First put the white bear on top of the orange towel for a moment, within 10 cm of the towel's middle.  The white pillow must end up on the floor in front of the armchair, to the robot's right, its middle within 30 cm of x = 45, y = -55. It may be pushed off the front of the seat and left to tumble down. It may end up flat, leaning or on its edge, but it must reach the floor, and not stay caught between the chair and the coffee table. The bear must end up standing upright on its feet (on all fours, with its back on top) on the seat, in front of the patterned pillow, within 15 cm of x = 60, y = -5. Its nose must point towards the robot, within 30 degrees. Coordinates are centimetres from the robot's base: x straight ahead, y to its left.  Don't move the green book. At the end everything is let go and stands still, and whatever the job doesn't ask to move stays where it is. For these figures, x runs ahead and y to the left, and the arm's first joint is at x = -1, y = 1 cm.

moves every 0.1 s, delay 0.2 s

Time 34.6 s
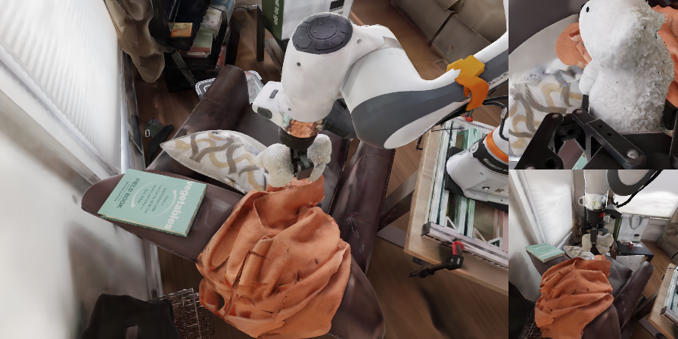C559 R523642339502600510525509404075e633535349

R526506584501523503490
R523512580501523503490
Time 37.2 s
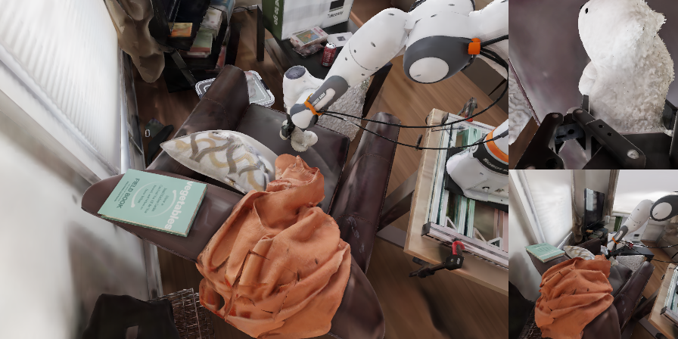C559 R545743437514599504429513431075e598591386

R492521506502502502490
R494515505502502502490
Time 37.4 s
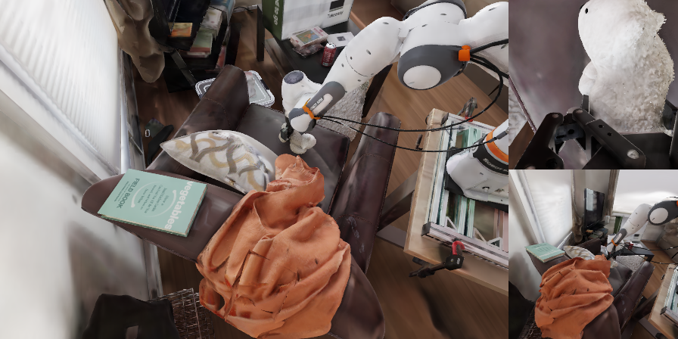C559 R544749438514599504428513431075e598597387

R496510505502502502490
R497507504502502502514
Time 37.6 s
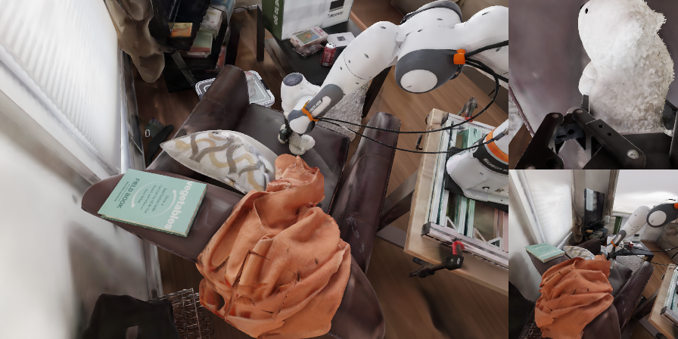C559 R544751438513599504428512431075e597599387

R497505504502502502514
R497505504502502502514
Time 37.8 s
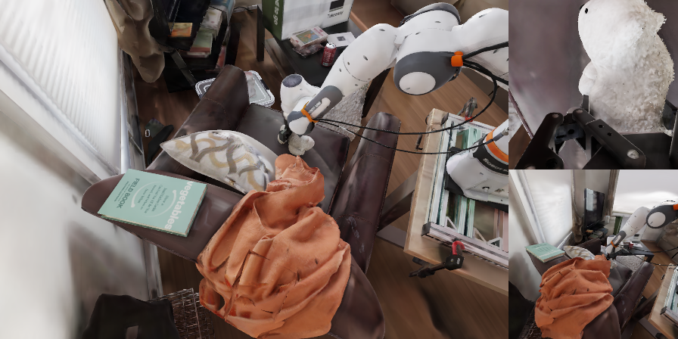C559 R543752438513599504428512431075e597601387

R498505504502502502507
R499505503
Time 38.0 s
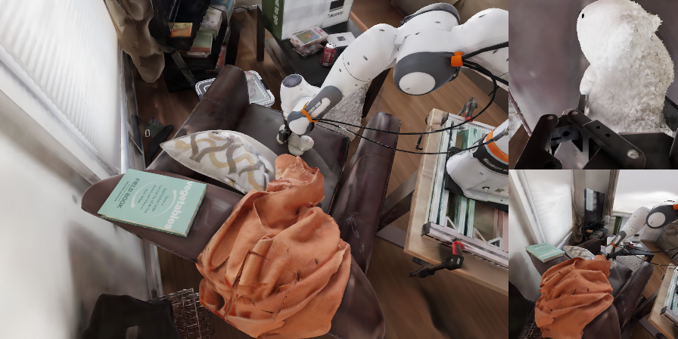C559 R543752438513599504428512432085e597601387

R500505502
R500503501
